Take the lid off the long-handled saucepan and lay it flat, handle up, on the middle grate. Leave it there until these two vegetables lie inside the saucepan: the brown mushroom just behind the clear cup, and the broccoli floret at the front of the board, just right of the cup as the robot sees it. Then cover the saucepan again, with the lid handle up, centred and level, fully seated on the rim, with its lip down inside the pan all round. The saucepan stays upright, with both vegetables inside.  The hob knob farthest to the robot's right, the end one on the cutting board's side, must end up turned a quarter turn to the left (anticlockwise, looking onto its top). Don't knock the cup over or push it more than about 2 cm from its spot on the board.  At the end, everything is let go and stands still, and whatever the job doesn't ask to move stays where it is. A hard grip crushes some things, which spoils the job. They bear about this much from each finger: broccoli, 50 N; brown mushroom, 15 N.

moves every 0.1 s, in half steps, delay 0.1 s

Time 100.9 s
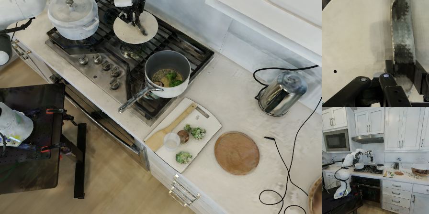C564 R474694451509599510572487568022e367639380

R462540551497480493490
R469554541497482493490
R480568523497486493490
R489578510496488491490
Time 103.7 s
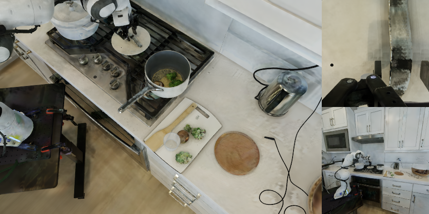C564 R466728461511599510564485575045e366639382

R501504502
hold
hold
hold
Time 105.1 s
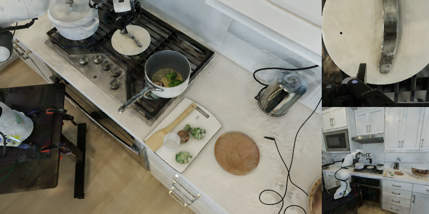C564 R469707457509599505564491576076e366639382

R530440428495498509500
R532458423495498509500
R535474419496498506500
R534482417
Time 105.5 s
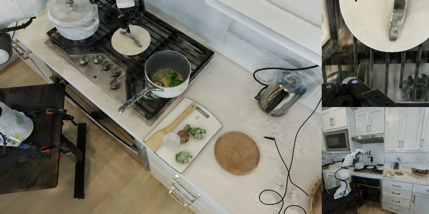C564 R475697445508600502563493577076e367639380

R533490416500498504500
R530494415499498503500
R529494413
R527494414503498501500
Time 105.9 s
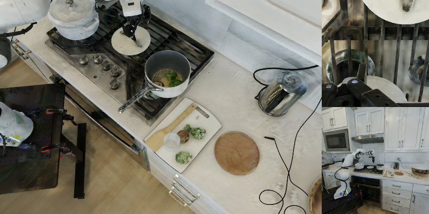C564 R482696432509600500563494578076e369639377

R528492416502498499500
R527492416
R525494417504498498500
R525496417505496497500
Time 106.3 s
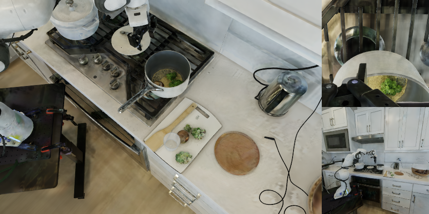C564 R488696419511599499562494578076e370639373

R523496418505496497500
R522498416505496497500
R521498419506498499500
R521498419506498499500
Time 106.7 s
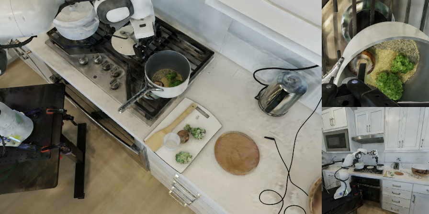C564 R495696405514599498561493579076e371639370

R522498421506498499500
R525498422505498497500
R527498423505498497500
R528500424505496497500
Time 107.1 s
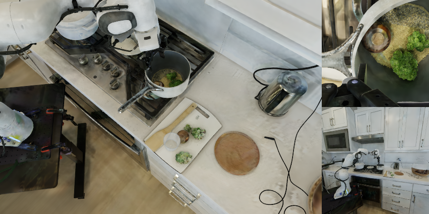C564 R500696391516599498560492579076e372639366

R530504424505496497500
R533508425508498498500
R534512424508498498500
R537514425505498497500
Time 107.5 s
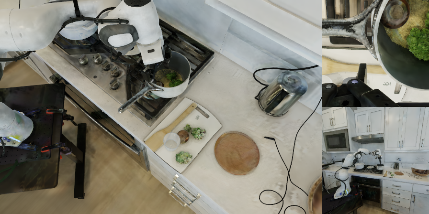C564 R504696378517598497560492580076e373639362

R539516424505498497500
R540516426505498497500
R540518426505498497500
R542518425505498497500
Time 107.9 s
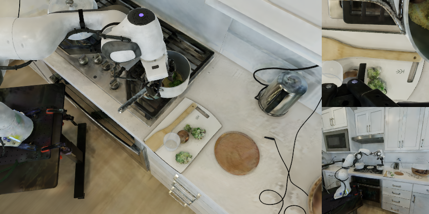C564 R508698365519598496559492580076e375641359

R539522424505498497500
R539524424505498497500
R536528423505498497500
R536528423505498497500
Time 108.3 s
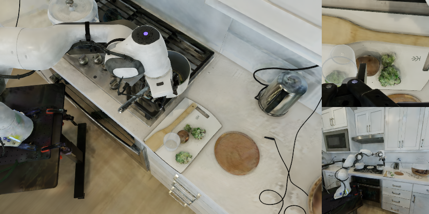C564 R512702351520598495559492581076e378643355

R534532424505498497500
R533534425505498497500
R531536425505498497500
R530538424505498497500
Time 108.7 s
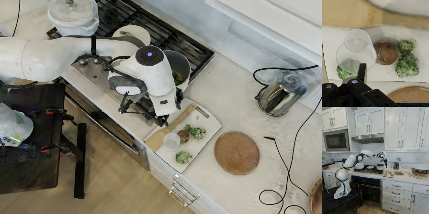C564 R515707338520598495558492581076e380647351

R528542424
R525542428
R522530449
R520526459506500499500
